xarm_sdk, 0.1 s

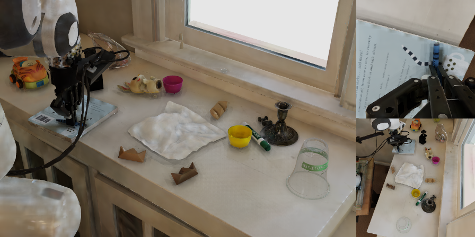R 429 173 30, 0 0 -100, -99 -11 0, 7. Camera -409 -484 696, 77 33 -54, 40 -92 0
arm.set_servo_cartesian([429.0, 173.5, 30.4, -180.0, 0.1, -83.8])
arm.set_gripper_position(65)

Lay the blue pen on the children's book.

arm.set_servo_cartesian([428.6, 173.3, 30.6, -180.1, 0.1, -83.7])
arm.set_gripper_position(0)
